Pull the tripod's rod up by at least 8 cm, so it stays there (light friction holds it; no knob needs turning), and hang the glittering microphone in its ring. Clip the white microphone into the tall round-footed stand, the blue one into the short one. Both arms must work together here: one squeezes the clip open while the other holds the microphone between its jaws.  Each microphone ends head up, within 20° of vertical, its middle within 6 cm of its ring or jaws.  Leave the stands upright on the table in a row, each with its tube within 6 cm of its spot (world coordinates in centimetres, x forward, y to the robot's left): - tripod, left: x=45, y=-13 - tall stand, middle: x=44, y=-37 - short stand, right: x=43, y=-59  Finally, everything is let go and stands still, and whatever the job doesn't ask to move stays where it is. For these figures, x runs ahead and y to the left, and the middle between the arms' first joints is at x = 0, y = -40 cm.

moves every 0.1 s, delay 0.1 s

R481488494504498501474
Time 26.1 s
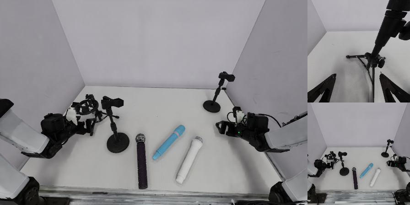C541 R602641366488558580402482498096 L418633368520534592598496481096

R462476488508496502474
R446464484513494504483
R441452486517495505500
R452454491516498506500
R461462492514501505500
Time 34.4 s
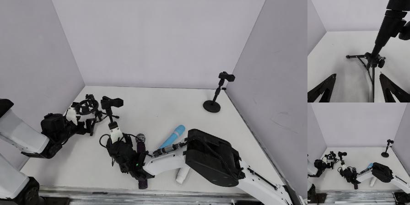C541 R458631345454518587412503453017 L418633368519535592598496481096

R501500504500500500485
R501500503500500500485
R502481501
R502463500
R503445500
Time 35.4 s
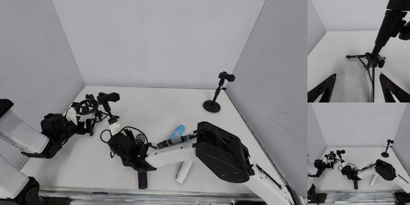C541 R461629347456528585414513451017 L418633368519535592598496481096

R508422508505501516490
R505421505505500517490
R504420504506501518490
R500418504507502520490
R498421501507502520490
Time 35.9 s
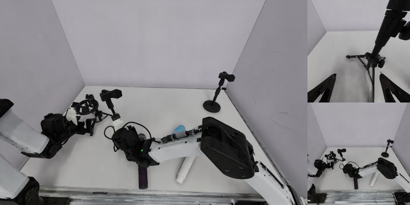C541 R464628350457531585414515451017 L418633368519535592598496481096

R496424498507501519490
R496424498507501519490
R496426498507501519490
R508434510506501518490
R520448522505502515490
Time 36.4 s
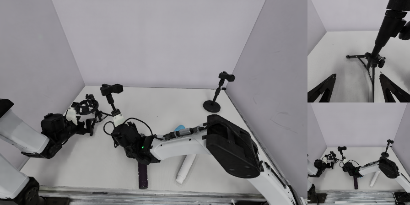C541 R464620350456527585413511451017 L418633368519535592598496481096

R523466525504501511490
R527483532503501507490
R528492535502500504490
R523494528501498504490
R522488527502497505490
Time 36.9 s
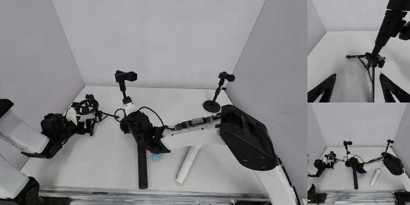C541 R473612359457522588411506455017 L418633368519535592598496481096

R521481527503497507490
R517476523504496508490
R519476526504497508490
R521478529504497508490
R518480525504496508490
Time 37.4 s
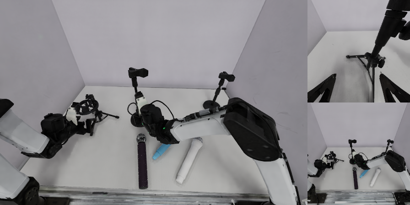C541 R484615370459525588411507456017 L418633368519535592598496481096

R521483527504496507490
R522484528504496507490
R517483523504496507490
R512492519505496507490
R507502514505496507490
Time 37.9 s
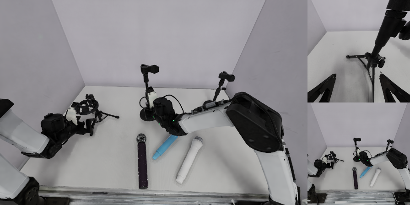C541 R497616382459526588410506457017 L418633368519535592598496481096

R499512506505495507490
R494521502505496506490
R493524501504496505490
R493532501502497504490
R494533500501497503490
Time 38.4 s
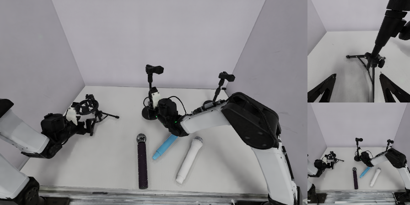C541 R499617385458521588410504456017 L418633368519535592598496481096

R494529500502497503490
R495524500502497503490
R495520500502497504490
R495518500502497504490
R495518500502497503490
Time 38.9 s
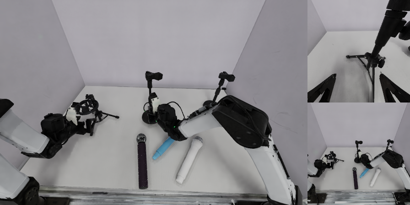C541 R498626385457522588411504455017 L418633368519535592598496481096

R496519500502498503490
R496521500501498503490
R497519500501498503490
R497516500501498502490
R497512500502498503490
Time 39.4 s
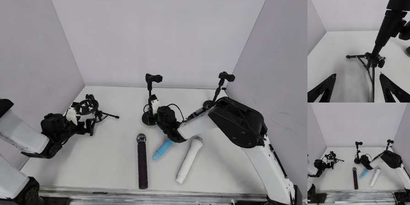C541 R498629385457521588411504455017 L418633368519535592598496481096

R496511500502498503490
R497511500502498503490
R497512500501498502490
R497512499
R498506500
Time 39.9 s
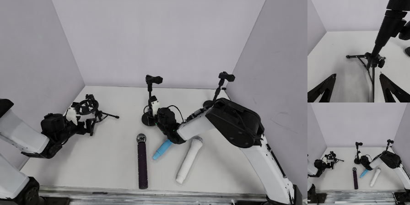C541 R498631385456520588411503455017 L418633368519535592598496481096

R499503500
R499503500
R500503500
R501502500
R501502500
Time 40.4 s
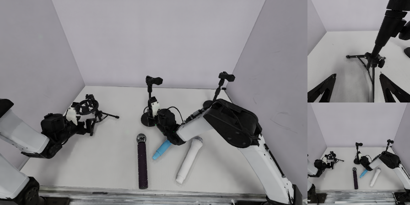C541 R497631384455518587411502453017 L418633368519535592598496481096

R501502500
R501502500
R501502500
R501502500
R501502500
R501502500
R501502500
R501502500
R501502500
R500502500
R501502500
R501502500
R501502500
R501502500500500500527
R500502500500500500527
R500502500500500500524
R500507499
R500509499497500497500
R501509499497500497500
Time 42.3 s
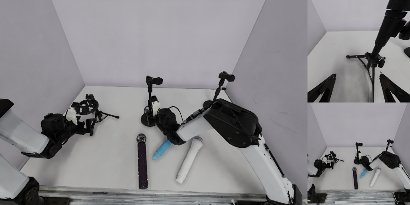C541 R497629385454515588411501454042 L418633368519535592598496481096

R505506490497500497529 L488491500
R509502482498500497529 L476482499
R510500481498500498518 L476480499
R514488475497500498500 L474474499
R515475472495500499500 L477477499500504501500
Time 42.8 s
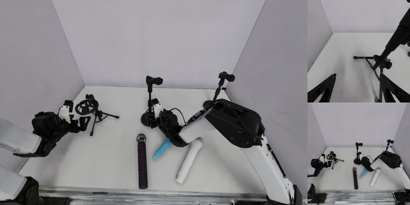C541 R501633382455520587411503454070 L410628367516534593599496485096

R514473469494500498500 L477479500499504501500
R520474471496501501500 L475472500500504502500
R527484474497502502500 L477471499500504502500
R538497475496503501500 L474469498500504503500
R530500482497503501500 L483476498499504502500
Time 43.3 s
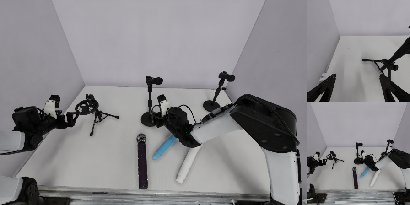C541 R509622373456523587411501454070 L398619366513533593599497487096

R531491486499504505500 L493472498499505501500
R535484490502505507500 L501467497499506501500
R545484489502506508500 L501456496500506501500
R536485493502505507500 L500461498501505501500
R535486497503506506500 L505463496499505500500
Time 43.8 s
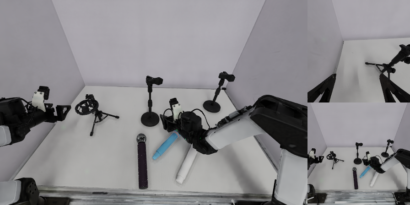C541 R522621367459524588409499458070 L393607366513532594599500486096

R536490500503506505500 L511467495497506499500
R545496499502507504500 L513459495498506499500
R537497500501505503500 L512463496500506499500
R534497504502505502500 L518466494500506499492
R532499508502505501500 L526470492498508498492
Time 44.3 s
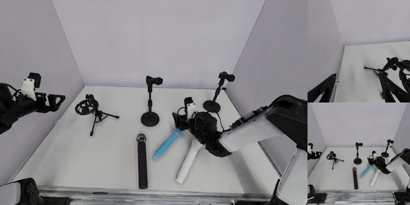C541 R537618369467521592406497467070 L394593365515531594599500484095

R539505511501506499500 L532464492498509498495
R531506508501504499500 L525465494500507499500
R529508510501504497500 L528474492500506499500
R527510512501503496500 L534486490499507498500
R532515517501505495500 L542487488499508497500
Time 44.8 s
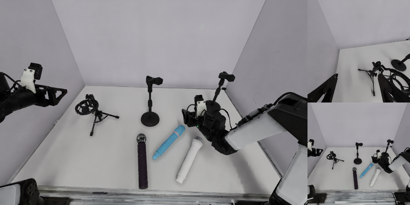C541 R550618374476519595403497476070 L404583363524532592597500474089

R527518513499504495500 L531486491500505497500
R526521513498504494500 L530489492500504498500
R525518514499504495500 L532492492500504498500
R532517519500506495500 L540494491500506498500
R525515516500504496500 L532494492501505498500
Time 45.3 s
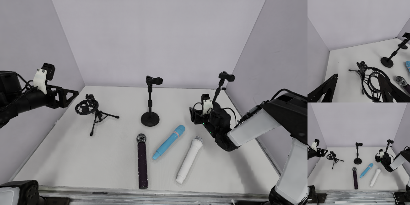C541 R562622380484520597401501484070 L417582360533532589594499466089

R525510517501504497500 L529497493501504499500
R525507518501505498500 L530501494500504500500
R531508522501506498500 L538504493500506501500
R525509518501505498500 L531504494500505500500
R526509517501505499500 L529505496500504501500
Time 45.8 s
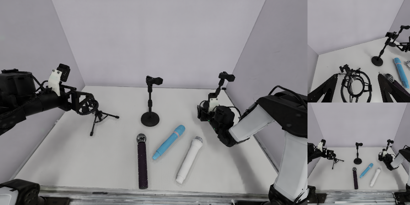C541 R577626389498520598400504497070 L435581355545532584588499453089

R526508517501506500500 L530506498500504501500
R533507521501508501500 L538507497500506502500
R527506517501506501500 L532504498501505501500
R527507516500506501500 L530502499502504501500
R528509516500506502500 L532500500503504501500
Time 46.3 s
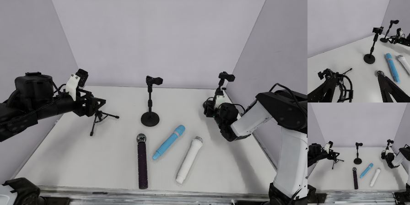C541 R590626396508518598400504508070 L449584352552535577583501444089

R534510520500508502500 L540500499503506501500
R528511516499507502500 L533498499502506500500
R515512508498504502500 L533494501503505498500
R501512502 L535489502505505497500
R496513500497499501500 L544488502505507496500
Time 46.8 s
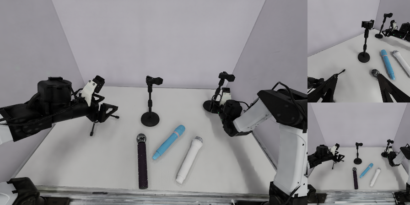C541 R601626402517516597401503517070 L460589350557540572577503437089

R496513500497499501500 L537485501505506496500
R496513500497499501500 L536482504505506494500
R496513500497499501500 L538481504506506492500
R496512499497499501500 L545483503505508492500
R497507500 L539485502505507492500
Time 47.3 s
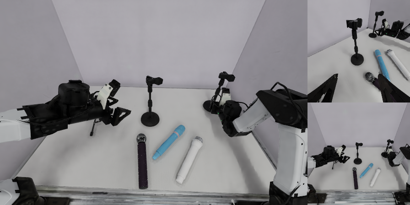C541 R601628402517517597402502517070 L475593348564540565570504429089

R498503500 L534483503505506492500
L530479504505505491500
L530479504504505491500
L528480503504504492500
L524481502504504492500
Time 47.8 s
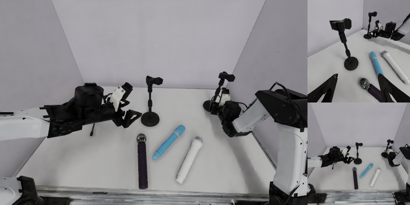C541 R601629402517518597402502517070 L486595349569538561565503424089

L522481501504504493500
L519481502503504493500
L519481502503504493500
L519481501503504493500
L519483500503504493500
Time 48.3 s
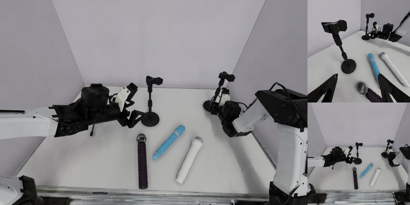C541 R601629402517518597402502517070 L490596349571537560563502423089

L517482499503504494500
L514481500502503494500
L511480500502503494500
L510481501502503494500
L510483500502503495500
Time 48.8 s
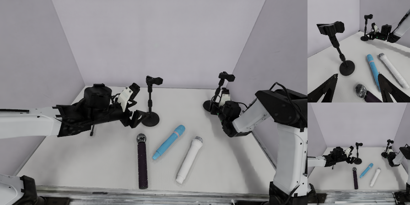C541 R601629402517518597402502517070 L492595349573536559562502422089

L509484500502502495500
L508485501502502495500
L505490500502501496500
L503496500
hold
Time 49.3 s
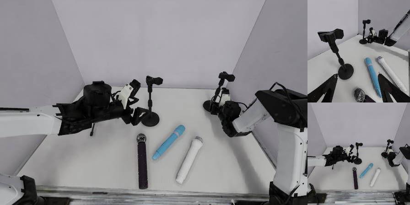C541 R601629402517518597402502517070 L495592349575532558561500421089

hold
L500502500
L499502500
L499502500
L499502500
L499502500
L499502500
L499502500
L499502500
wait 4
L499502500
hold
hold
R502500510
R504501520
R506501529
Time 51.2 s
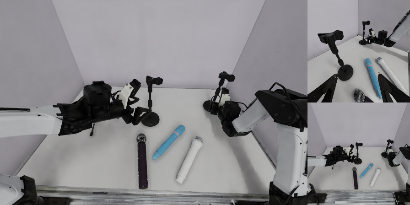C541 R600629403517518597401502517070 L495591349576530558561500421089

R509503531
R510505525
R512506520
R512507513
R510505509
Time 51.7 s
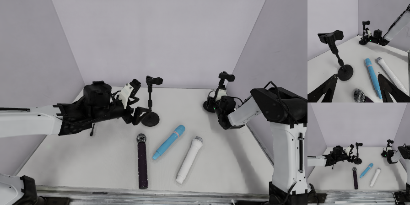C541 R600629414516517597401501516070 L495591349576530558561500421089

R509503506
R510502505
R510501504500501499460
R510501502500501499460
R510501501500501499460
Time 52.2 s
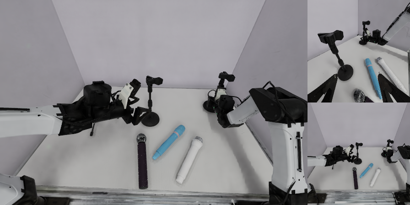C541 R600630416515518597401501515056 L495591349576530558561500421089

R510499501500501499469
R508499501500501500475
R504499501500500500485
R504499501500501500485
R504499501500501500485
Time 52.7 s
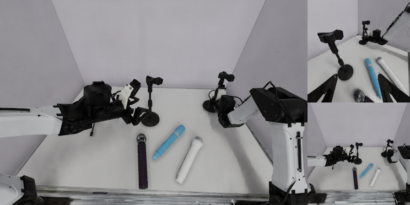C541 R601631416515519597401501515017 L495591349576531558561500421089

R504480499
R503461498
R498445495500497500490
R493430492502494500490
R484429488506486501490
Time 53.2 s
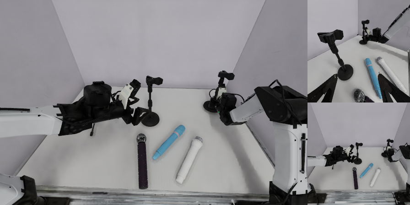C541 R602630415514527595401503514017 L495591349576531558561500421089

R475428487511480502490
R469433487515475502490
R465440487516473503490
R463444487517471503490
R462443487518471503490
